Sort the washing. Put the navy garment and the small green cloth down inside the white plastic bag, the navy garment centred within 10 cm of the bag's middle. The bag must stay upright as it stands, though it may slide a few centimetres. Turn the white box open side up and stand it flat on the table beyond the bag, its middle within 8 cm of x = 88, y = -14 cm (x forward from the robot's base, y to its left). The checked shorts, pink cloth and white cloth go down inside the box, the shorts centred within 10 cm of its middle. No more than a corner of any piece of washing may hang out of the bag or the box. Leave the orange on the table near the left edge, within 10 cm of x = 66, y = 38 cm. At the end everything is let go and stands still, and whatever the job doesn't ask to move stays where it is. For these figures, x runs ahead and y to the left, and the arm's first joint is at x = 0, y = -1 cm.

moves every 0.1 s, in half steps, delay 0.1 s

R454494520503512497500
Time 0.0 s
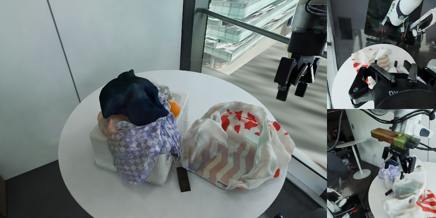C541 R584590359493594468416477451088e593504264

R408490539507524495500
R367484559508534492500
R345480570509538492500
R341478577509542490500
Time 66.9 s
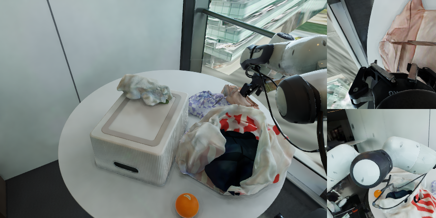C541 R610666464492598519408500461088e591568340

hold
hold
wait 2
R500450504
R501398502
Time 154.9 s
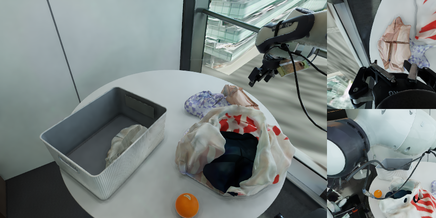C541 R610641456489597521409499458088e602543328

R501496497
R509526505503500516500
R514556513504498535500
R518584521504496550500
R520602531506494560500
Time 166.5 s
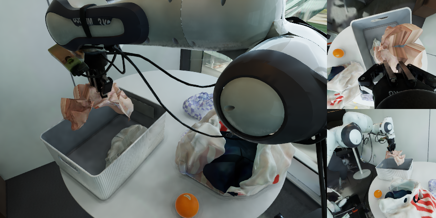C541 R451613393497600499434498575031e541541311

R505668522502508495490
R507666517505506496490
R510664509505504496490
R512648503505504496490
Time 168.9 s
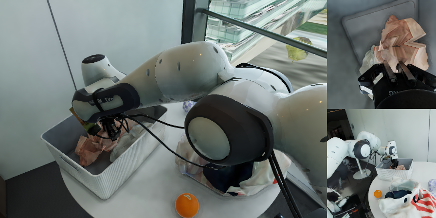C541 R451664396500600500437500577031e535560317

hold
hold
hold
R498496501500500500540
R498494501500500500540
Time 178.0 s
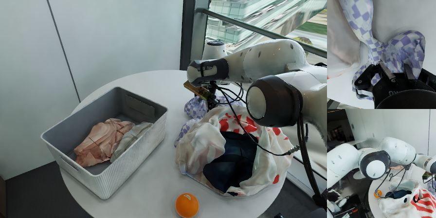C541 R553676452499600501439499579053e574570339

R504522485497500499460
R504522485
R504502485
R503482486
R501446487
R498410490
R498370490
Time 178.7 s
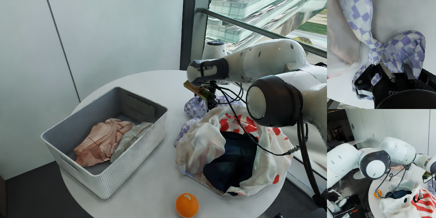C541 R553675452499600501439499579052e574569339

R494340487495500498460
R497368484495500498460
R499408483496500500460
R501452482496500500461
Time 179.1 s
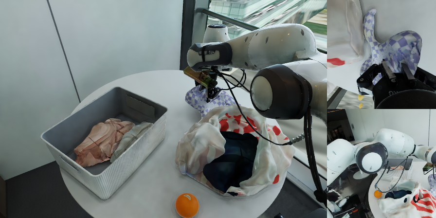C541 R552658453499600501438498579039e574562337

R503478481496500500463
R504486479495500498470
R503486481496500500478
R504484483497500499488
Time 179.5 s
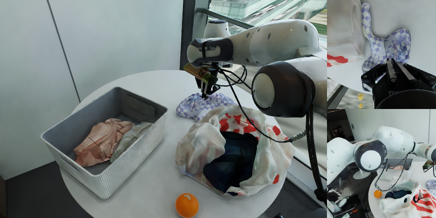C541 R552656453499600501438499579007e574560336

R503484486
R502484488
R501490493
R500496496
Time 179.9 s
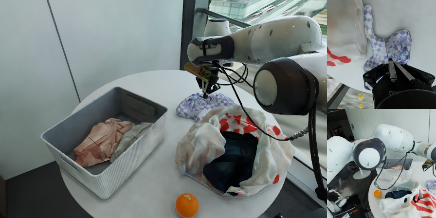C541 R552654451500600500438500579000e574558336

hold
R500504500
R500504504
R500502504
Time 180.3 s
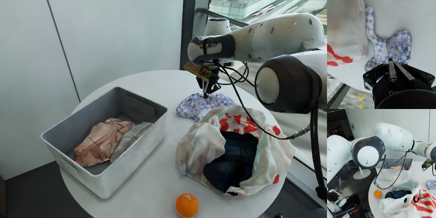C541 R552654450500600499438501579000e574557335

R499500507
R499500507
R499500507
R499500507
R499500507
R499500507
R499500507
R501502506
R500502504
R500504504
R499504503
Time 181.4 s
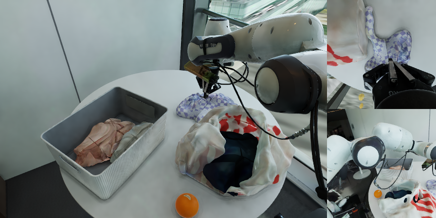C541 R552654451500600500438500579000e574557335

R499504503
R485496491500480500540
R473488479500460500540
R475488478500462500540
R484488478498474501540
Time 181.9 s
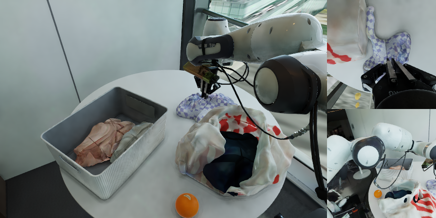C541 R550653451500600500432500574017e573557335

R496490480497484499540
R503490481497490499540
R505492481497492499540
R505492481497492499538
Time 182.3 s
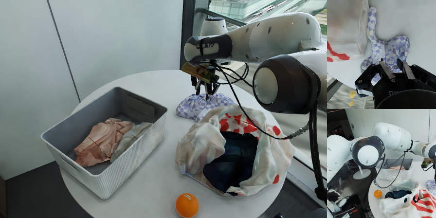C541 R548653450500600501428499569056e572556335

R503492481498494501528
R503494486498496501518
R503498492498498501509
R503500497
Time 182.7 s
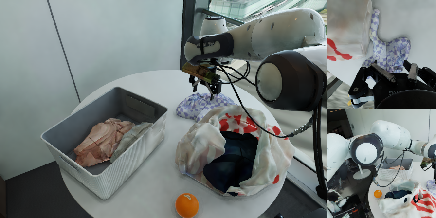C541 R549652448500600500426500567088e573554334

hold
R499504503
R500502504
R498502505
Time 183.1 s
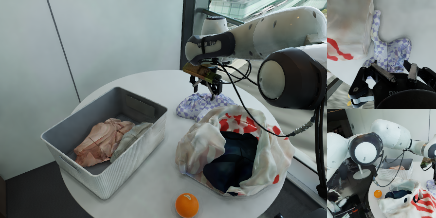C541 R549652447500600499425501567088e573553334

R498502505
R498502505
R500502504
R500502504
R500502504
R500502504
R500502504
R500502504
R500502504
R500502504
R500502504
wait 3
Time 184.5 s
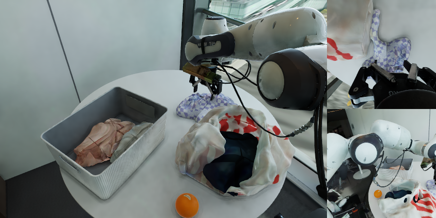C541 R549652448500600499426500567088e573554334

hold
hold
hold
R498538501500496500500
R497576503500492500500
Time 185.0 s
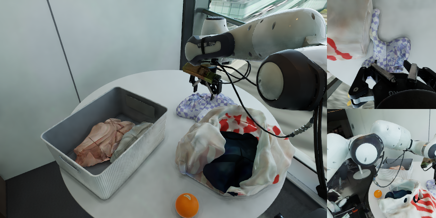C541 R549652448500600499426500567088e573555334

R495606504500490500500
R495622509503490501500
R493612509503492501500
R494594511503494501500
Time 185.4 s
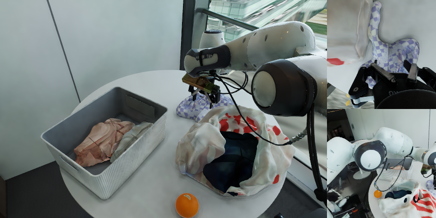C541 R549666448500600499424501565088e573561336

R494572511
R494558511
R497544503
R498534501
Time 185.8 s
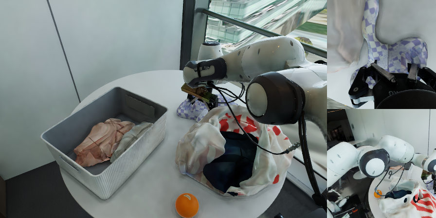C541 R548677449500600499423500564088e572568338

R497518503
R496516502
R496516502
R498516501
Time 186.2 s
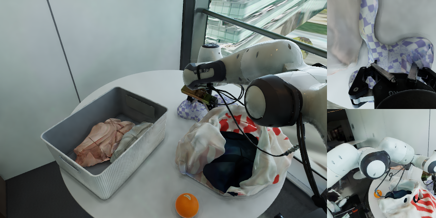C541 R548678449500600499423500564088e572570339

R497514499
R497514499
R497514499
R497514499
R497514499500498500460
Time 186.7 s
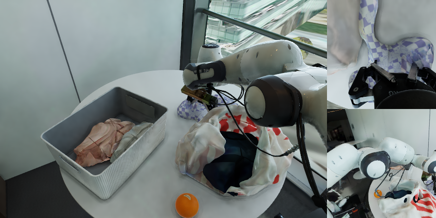C541 R548678449500600499423500564088e572570339

R497512499500498500460
R497514499500498500460
R499520492498498501460
R502528484497498499460
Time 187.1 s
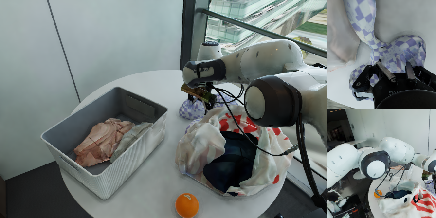C541 R548676451499600501423499564060e572570339

R507534480495498498460
R507534480495498498460
R507534480495498498460
R507534480496498500460
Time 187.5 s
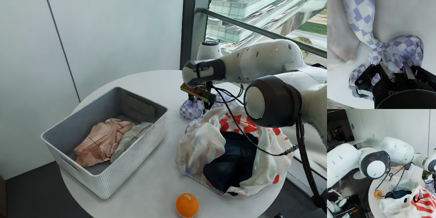C541 R547675452499600502423498564052e572570339

R507532480
R506520482
R504508485
R503496488
R502486490
R502472490
R503460492
R502448490
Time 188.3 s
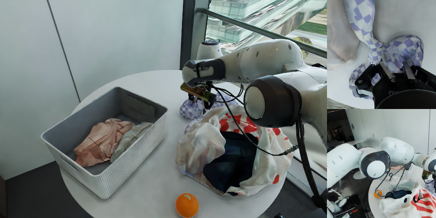C541 R547675452499600502423498564052e572570339

R502436490
R503428486
R503422486
R504418483
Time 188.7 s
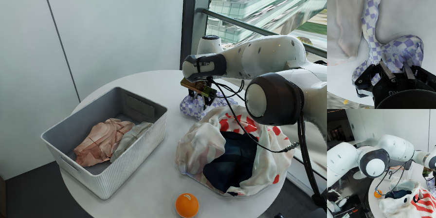C541 R547669453499600502423498564051e572568338

R503414481495498498490
R502434480493498499490
R502454480494498501490
R502472480
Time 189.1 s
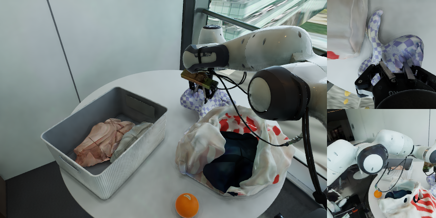C541 R547660453500600502423499564051e572564337

R502482480
R502484480
R502484480
R501484482
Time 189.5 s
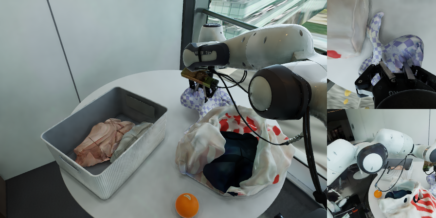C541 R547659453500600501423499563051e572563337

R500486485
R500490489
R499496492
R498500496
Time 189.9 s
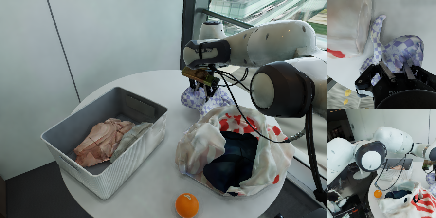C541 R548657451500600500422500563051e573561336

hold
R499504503
R500504504
R500502504
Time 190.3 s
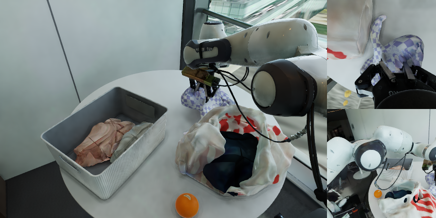C541 R548657450499600499422500563051e573560336

R500502504
R498502505
R498502505
R498502505
R498502505
R498502505
R498502505
R498502505
R500502504
R500502504
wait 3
R499480503
R499456503
R501422502
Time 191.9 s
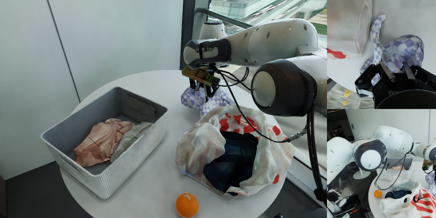C541 R548656451499600500422499563051e573560336

R500394496
R502360488499500498490
R502340484
R503328481502500499460
